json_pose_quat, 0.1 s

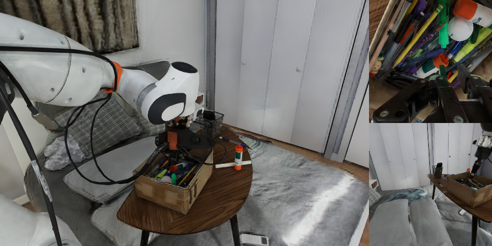R 446 79 126, 9 26 -96, -65 74 14, 23. Camera -52 -349 590, 71 53 -45, 58 -81 -5
{"arm": {"position": [0.446, 0.079, 0.126], "rotation": [0.089, -0.341, 0.929, 0.108], "gripper": 0.023}}

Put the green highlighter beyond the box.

{"arm": {"position": [0.437, 0.075, 0.089], "rotation": [0.105, -0.353, 0.925, 0.095]}}
